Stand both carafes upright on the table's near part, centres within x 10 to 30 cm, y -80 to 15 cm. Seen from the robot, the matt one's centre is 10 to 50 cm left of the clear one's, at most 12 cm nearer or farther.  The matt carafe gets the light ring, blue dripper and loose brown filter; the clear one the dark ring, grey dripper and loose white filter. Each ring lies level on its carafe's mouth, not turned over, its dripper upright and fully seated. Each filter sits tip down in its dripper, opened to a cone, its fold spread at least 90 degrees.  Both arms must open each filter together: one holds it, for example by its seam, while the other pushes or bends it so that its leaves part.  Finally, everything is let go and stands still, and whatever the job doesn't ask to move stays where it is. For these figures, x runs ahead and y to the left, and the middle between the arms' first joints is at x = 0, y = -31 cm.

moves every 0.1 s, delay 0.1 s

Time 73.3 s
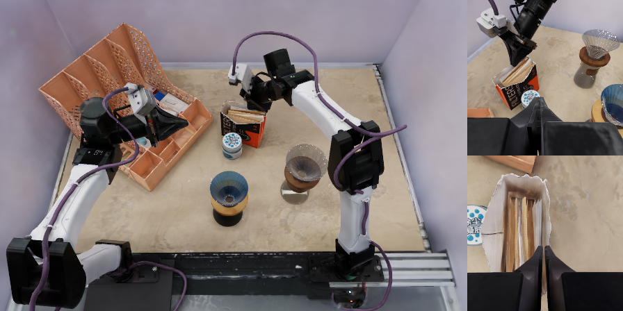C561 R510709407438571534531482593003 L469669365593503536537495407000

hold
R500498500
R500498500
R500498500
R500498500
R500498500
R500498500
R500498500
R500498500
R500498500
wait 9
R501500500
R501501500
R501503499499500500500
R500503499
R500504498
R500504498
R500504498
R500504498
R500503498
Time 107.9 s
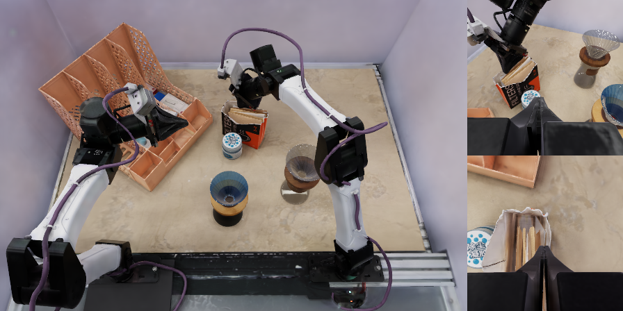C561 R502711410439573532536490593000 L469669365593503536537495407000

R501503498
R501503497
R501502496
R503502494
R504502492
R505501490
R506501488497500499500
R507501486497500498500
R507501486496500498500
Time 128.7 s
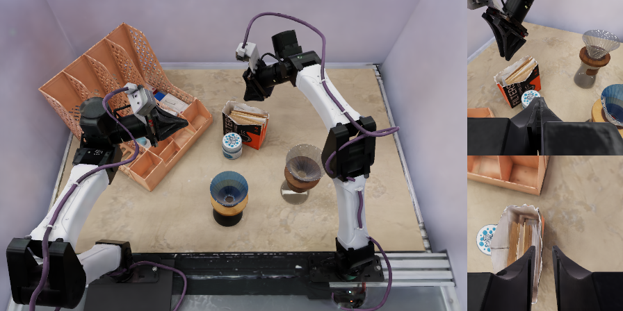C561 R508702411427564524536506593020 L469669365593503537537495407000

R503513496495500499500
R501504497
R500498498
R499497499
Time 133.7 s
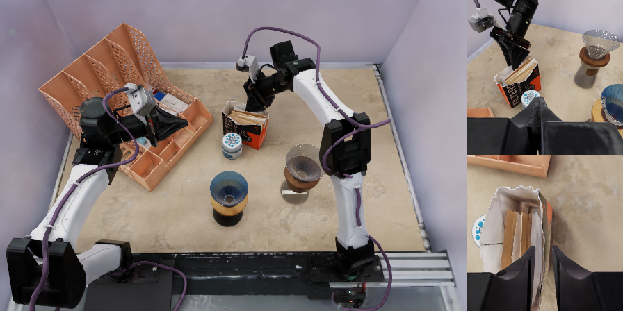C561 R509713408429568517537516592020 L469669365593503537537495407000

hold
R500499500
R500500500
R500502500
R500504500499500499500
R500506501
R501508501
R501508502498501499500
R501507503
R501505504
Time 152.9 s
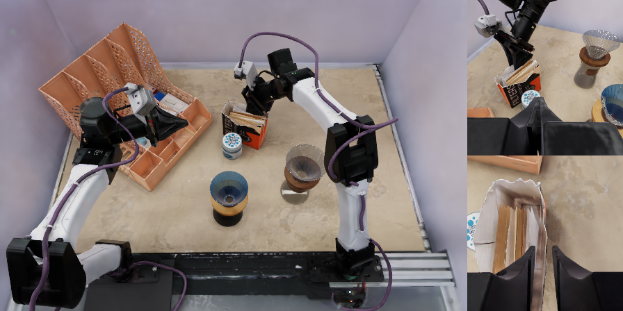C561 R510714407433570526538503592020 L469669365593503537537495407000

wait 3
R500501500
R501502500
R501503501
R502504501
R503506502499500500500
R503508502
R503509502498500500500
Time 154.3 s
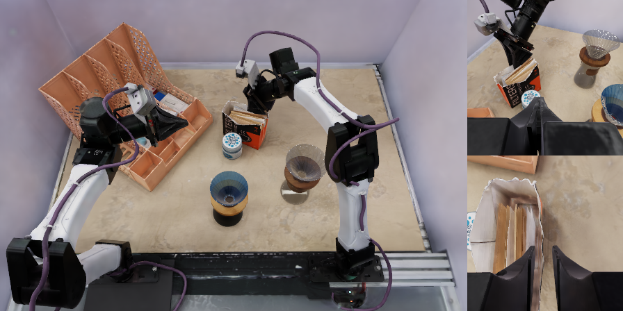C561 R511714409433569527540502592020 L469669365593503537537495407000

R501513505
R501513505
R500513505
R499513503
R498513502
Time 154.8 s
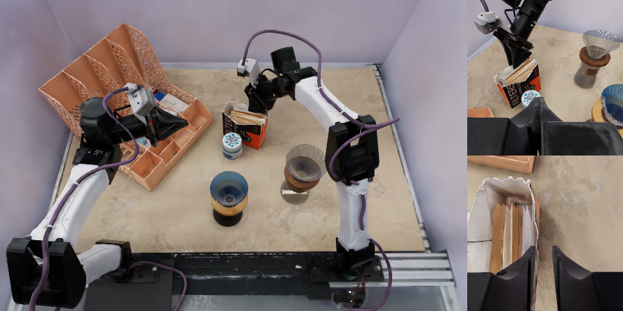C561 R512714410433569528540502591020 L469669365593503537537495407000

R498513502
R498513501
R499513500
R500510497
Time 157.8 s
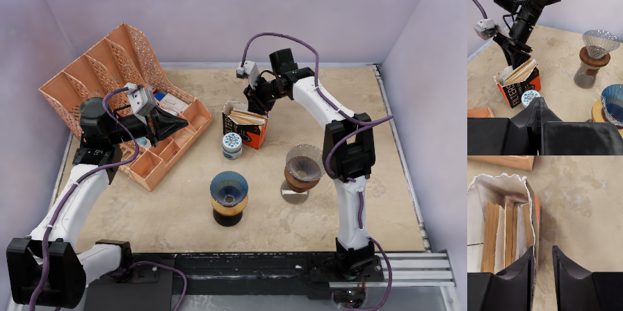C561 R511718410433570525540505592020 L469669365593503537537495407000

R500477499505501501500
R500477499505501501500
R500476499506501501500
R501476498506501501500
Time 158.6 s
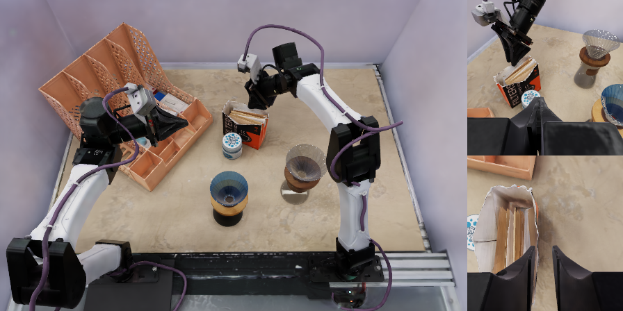C561 R511709410432567530540500592018 L469669365593503537537495407000

R493484497508501498491
R491489496508502496500
R488494494507502495500
R486498492506502494500
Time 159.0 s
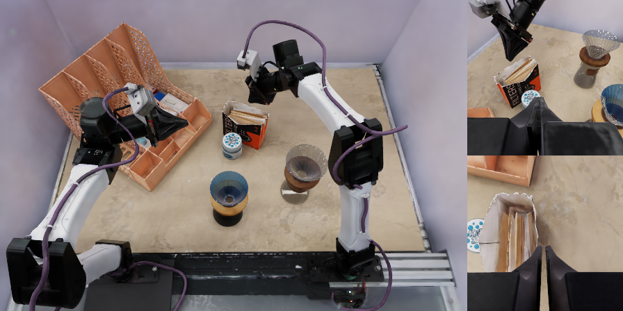C561 R510705410432565533540495592004 L469669365593503537537495407000

R489501493505502495500
R494503495505502496500
R499504497504503497500
R502504499503503497500
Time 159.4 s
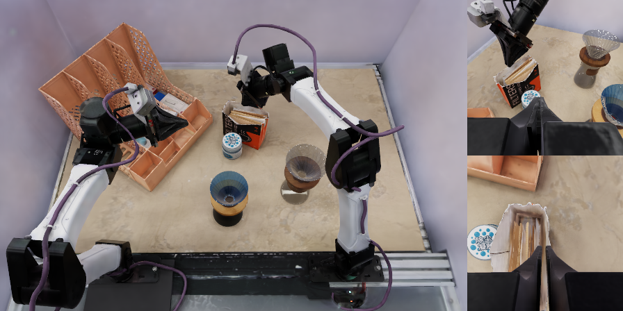C561 R505706408433566534537491592004 L469669365593503537537495407000

R502502499503503498500
R501502498503503498500
R501502498502503498500
R501500498502503498500
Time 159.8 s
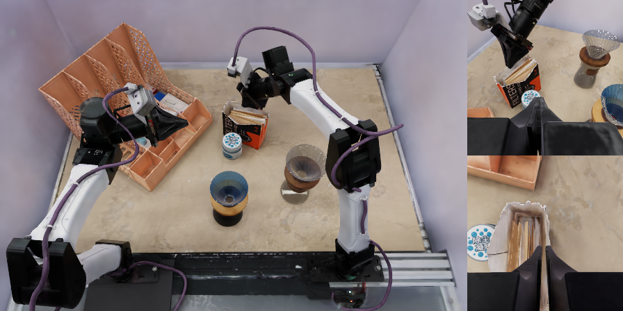C561 R506707408433566534538491592004 L469669365593503537537495407000

R501497498502502498500
R501497498502502498500
R501497498502502498500
R501497498502502498500
R501497498502502498500
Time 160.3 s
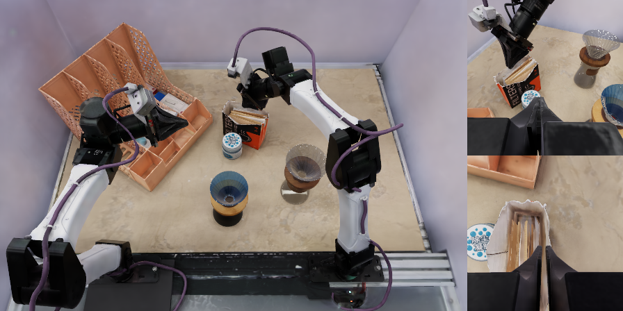C561 R506708408434567535538490592004 L469669365593503537537495407000

R500498498
hold
hold
R501503501
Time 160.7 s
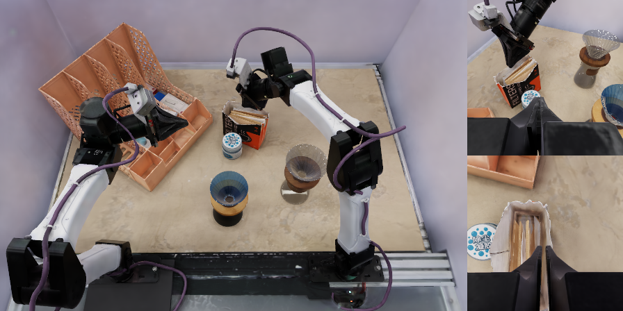C561 R506706408435567537539487591004 L469669365593503537537495407000

R501502500
hold
R500502500
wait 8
R500502500
R500503500
R499505500
R499507501499500500500
R499510501498500500500
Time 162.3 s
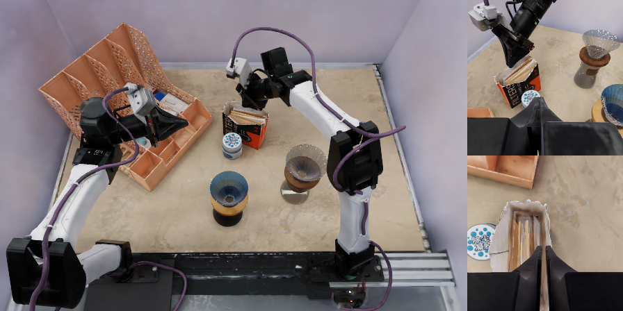C561 R506706408436567537540487591004 L469669365593503537537495407000

R499512502
R499515501497500499500
R498518501496500499500
R499520501496500499500
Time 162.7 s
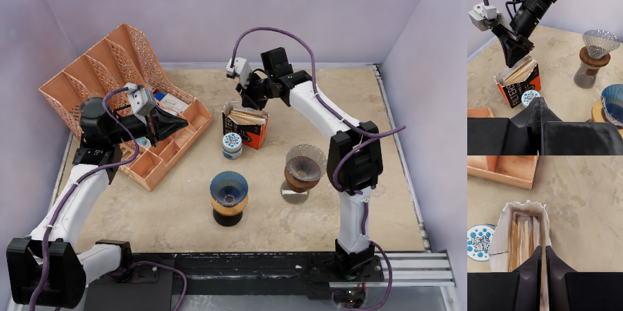C561 R506707408436567537540487591004 L469669365593503537537495407000

R499521501496500498500
R499518501496499499500
R499515501497499499500
R499513501
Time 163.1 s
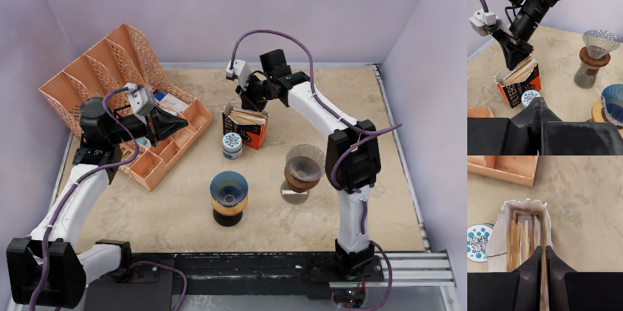C561 R506710408436568536540489591004 L469669365593503537537495407000

R498510500
R498509500
R499509501
R499508501
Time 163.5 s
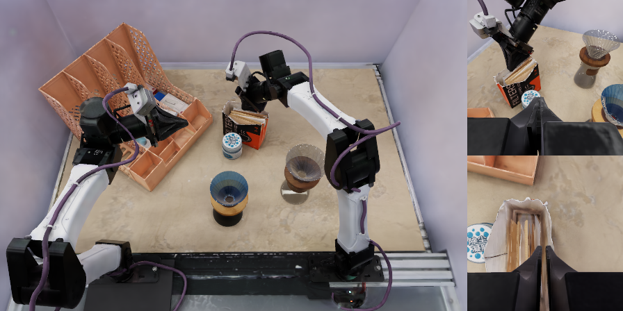C561 R506711408436569535540490591004 L469669365593503537537495407000

R499505500
hold
R498497500
R499497500
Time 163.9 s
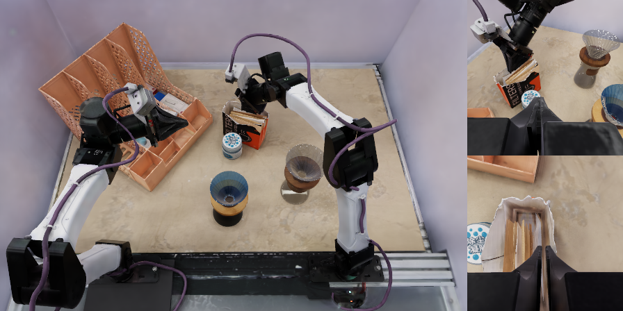C561 R506713408437570534539491591004 L469669365593503537537495407000

R499497501
R500497501
R500498501
R499498501
R499498501
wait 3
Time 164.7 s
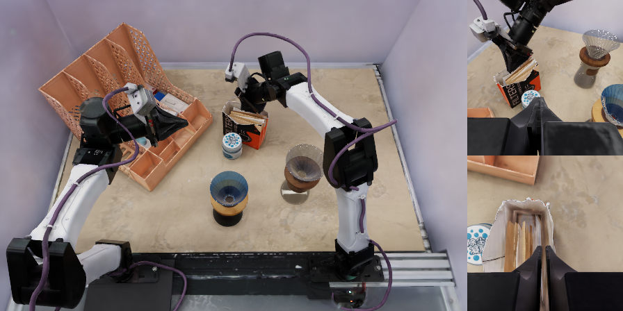C561 R505713408436569534539491592004 L469669365593503537537495407000

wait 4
R500502500
R500503500
R500504500
R500504501499501499500
R500504501
R500504501
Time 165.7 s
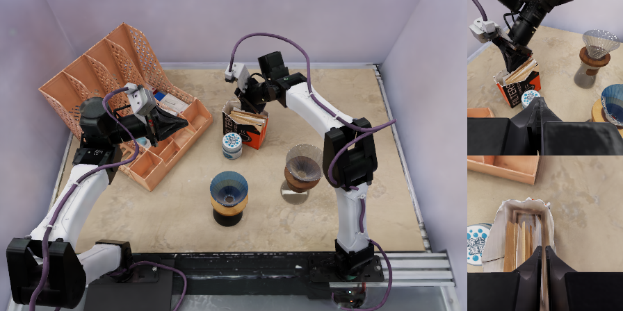C561 R505713408436569534539491592004 L469669365593503537537495407000

R501504500
R502504500
R502504500
R502504499
R501504498
R501504498
R500504497499500499500
R500504496
R500504496
R500504496
R500504496
R500504496
R500504496
R500503496
R501502496
R501501497
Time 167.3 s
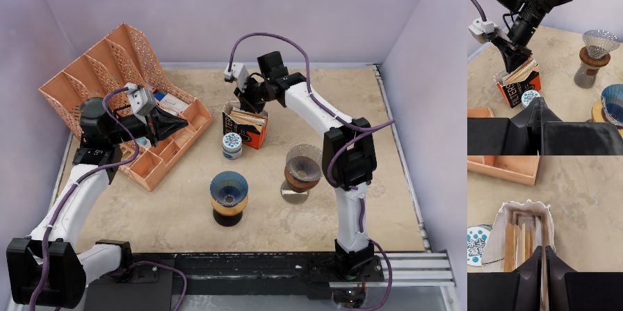C561 R505713408436569534539491592004 L469669365593503537537495407000

R502500497
R502498497500500500500
R502498497
R503497498
R504497498
R504497499
R504497499500501500500
R505497499
R505497499
R505497499
R504497499
R504497499
R504497499
R503497499
R502497500
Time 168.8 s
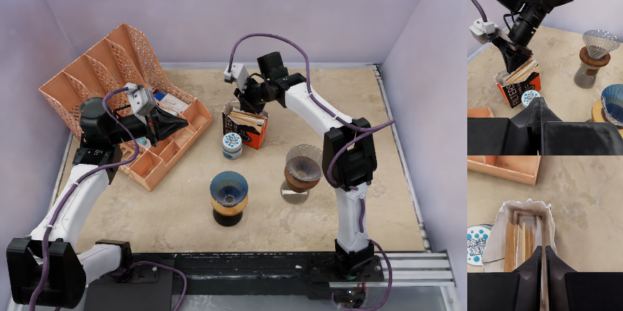C561 R505713408436569534539491592004 L469669365593503537537495407000

R501497500
R501497500
R500497500
R501497500
R500497500
R500497500
R500497500
R500497500
R500498500
R500498501
R500498501
R500498501
R500498501
R500498501
R500498501
R500498501
R500498501
R500498501
R499498501
R499498502
R499498503
R499498503
R499498504
R498498504
R498498504
R498498504
R498498504
R498498504
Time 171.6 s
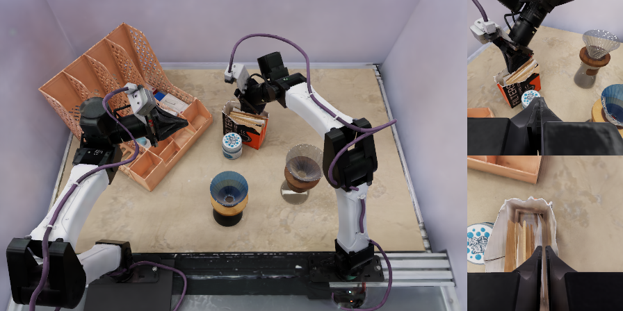C561 R505713407437570533539491592004 L469669365593503537537495407000

R498499504
R499502503
R499507502
R499509501
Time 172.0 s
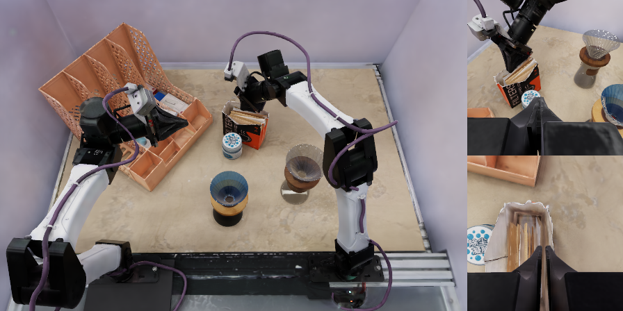C561 R505711408436569534539490592004 L469669365593503537537495407000

R499511501
R499512501499500499500
R499513501
R500513501
R499513501
R499513501
R499513501
R499513501
R499513501
R500510500
R500507499
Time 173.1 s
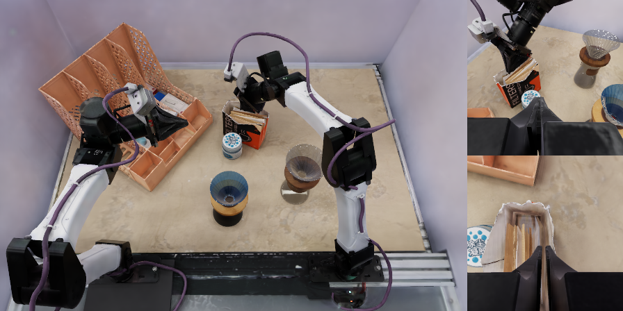C561 R504713409436569534539490592004 L469669365593503537537495407000

R501507498
R501507497
R501507496
R502507496497500499500
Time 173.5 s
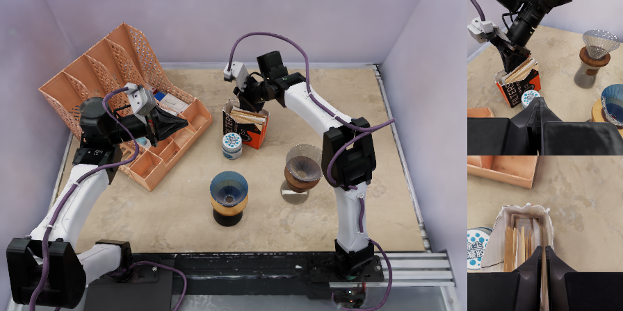C561 R504713410436568535539489591004 L469669365593503537537495407000

R502507496497500499500
R503507495497500499500
R502506495497500499500
R501506495497500499500
R501506494497500499500
R501506494497499499500
R501505493497499499500
R501505492497499499500
R500504491497499499500
R500504491497499499500
R500503491497499499500
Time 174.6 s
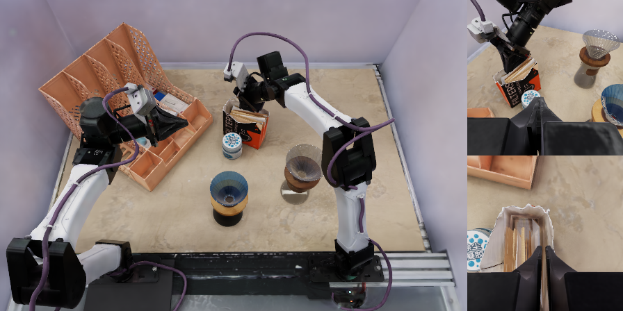C561 R504713410436568536539489591004 L469669365593503537537495407000

R501502491497499499500
R501500491497499499500
R501499491
R501498492
R501498492
R501497492
R501497492
R501497492
R501497492
R501497492
R501497492
R501497492
R501497492
R501497492
R501497492
R501497491
R501497491
R501496491
R501496491
R501496491
R501496491
R501496491
R501496491
R501496491
R501496491
R501496491
R501496491
R501496491
R501496491
R501496491
R501496491
R501496491
R501496491
R501496491
R501496491
R501496491
R501496491
R501496491
R501496491
R501496491
R501495491498499499500
R501495490
R501494490
R501493490
R501493490
R501492490
R501492490
R501492490
R501492491
R501492491
R501492492
R499492495
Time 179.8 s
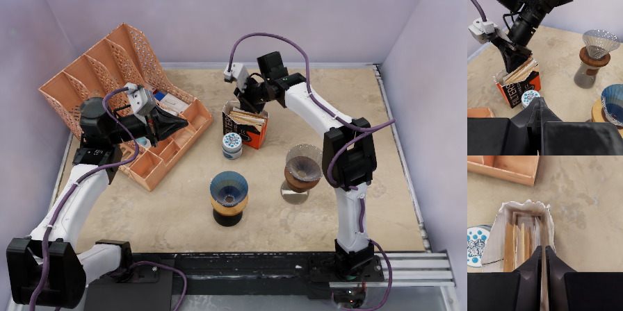C561 R505713408436569534539491592004 L469669365593503537537495407000

R500492498
R499492500
R499491502503500502500
R498491503503500502500
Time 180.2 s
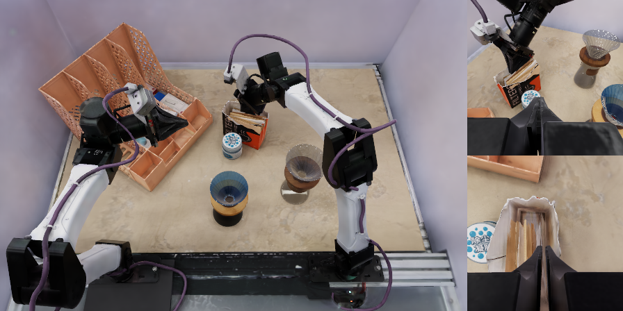C561 R505713406437571532538492592004 L469669365593503537537495407000

R498492504504500502500
R497492505504500502500
R497493505504500502500
R497493506504500502500
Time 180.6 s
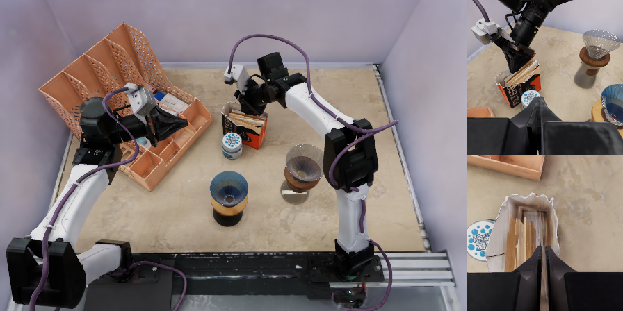C561 R505713406437571532538492592004 L469669365593503537537495407000

R497494506503500502500
R498495505503500502500
R498496503
R499497502
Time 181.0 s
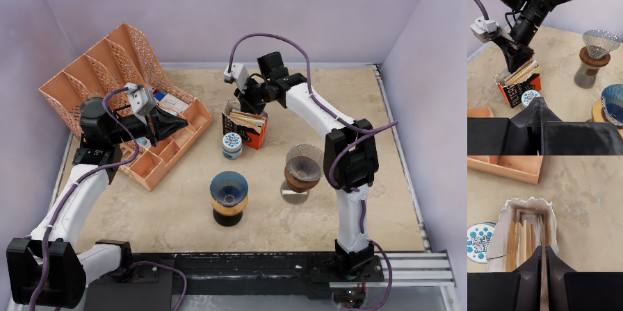C561 R505712407436569534539491592004 L469669365593503537537495407000

hold
hold
hold
hold
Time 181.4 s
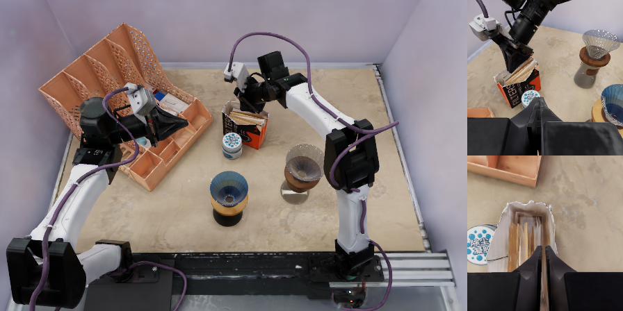C561 R504711407436568535539490592004 L469669365593503537537495407000

hold
R500502499
R500503500
R500504500
R499504501499500500500
R499505501
R499505502
R499505502
R499505501
R499505501
R499505502
R499505501
R499505501
R499505501
R499505501
R499505501
R499505501
R499504501
R500503500
R500500500
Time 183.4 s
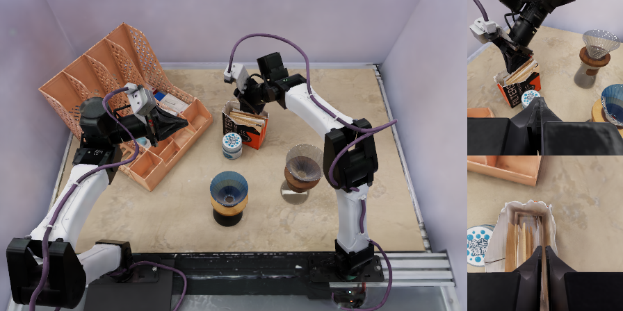C561 R504713408436569534539490592004 L469669365593503537537495407000

hold
hold
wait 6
R500499500499500499496
R500499499
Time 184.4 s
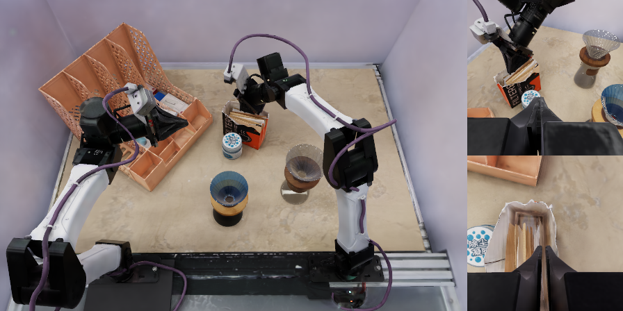C561 R504713408436569534539490592002 L469669365593503537537495407000

R500500499
R500504498
R500505498
R500505498
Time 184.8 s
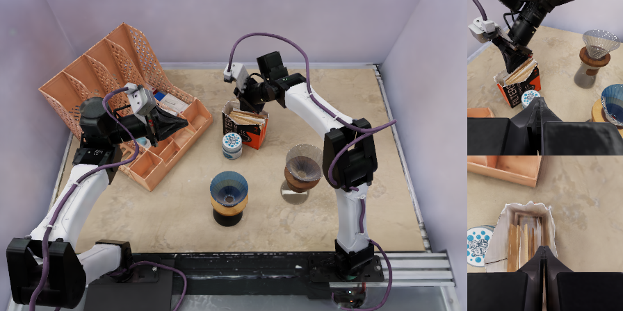C561 R504712408436569534539490592000 L469669365593503537537495407000

R500505498
R500505498
R500505499
R501505499
R502505501
R503504502
R504503504
R505502505500501500500
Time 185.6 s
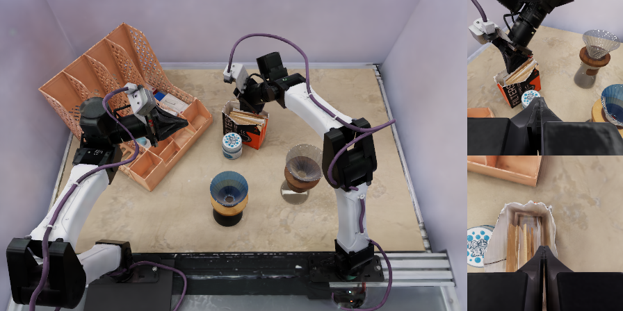C561 R504713408436569534539491592000 L469669365593503537537495407000

R504502505
R503502503
R503502503
R503502503
R503502503
R503501503
R503500503
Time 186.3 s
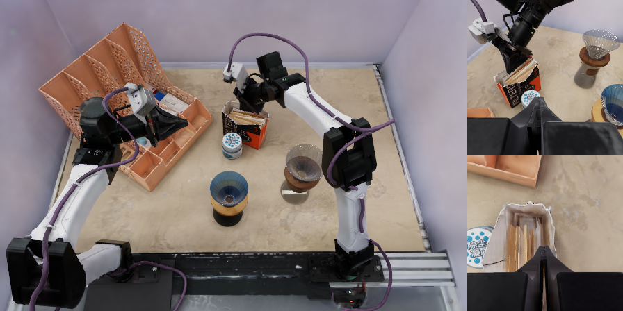C561 R504713408436569534539491592000 L469669365593503537537495407000

R502499502
R502497500
R501496499
R501496498501500499500
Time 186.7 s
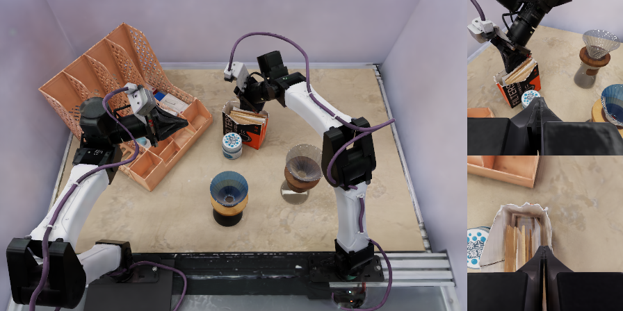C561 R504713409436569534539491592000 L469669365593503537537495407000

R501495499
R501495499
R501496499
R501495499
R501496499
R501496499
R501496499
R501496499
R501496499
R501496499
R502496499
R502496499
R502496499
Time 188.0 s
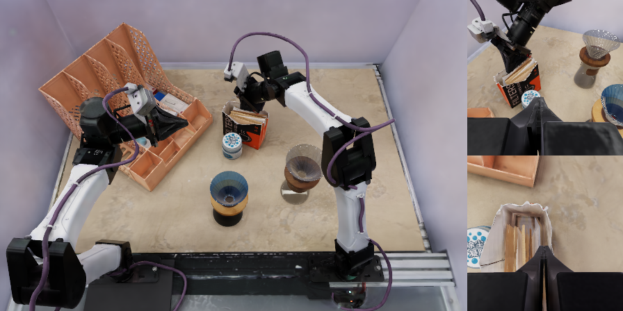C561 R504713409436569534539491592000 L469669365593503537537495407000

R501496499
R501497499
R500497500
hold
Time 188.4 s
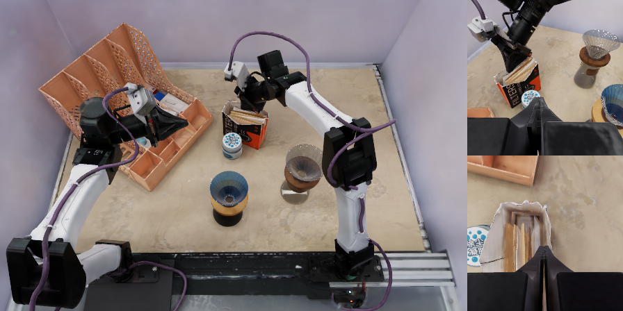C561 R505712409437569535539490591000 L469669365593503537537495407000

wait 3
R499501500
R499502500
R498503499
R497504498
R497505499499500500500
